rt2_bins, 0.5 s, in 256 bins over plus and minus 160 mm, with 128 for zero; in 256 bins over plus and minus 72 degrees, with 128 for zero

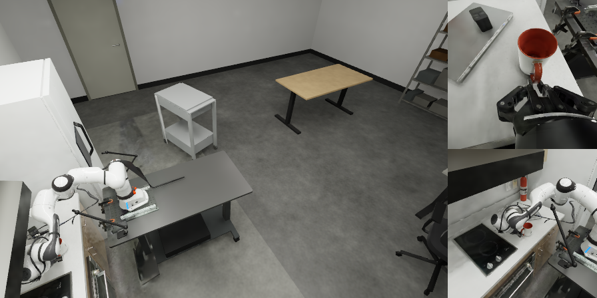R 494 287 36, -9 -61 -78, -99 15 -1, 16. Camera -183 1389 1584, -33 -68 -65, -90 44 0

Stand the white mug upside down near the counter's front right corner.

0 138 106 177 128 127 126 254
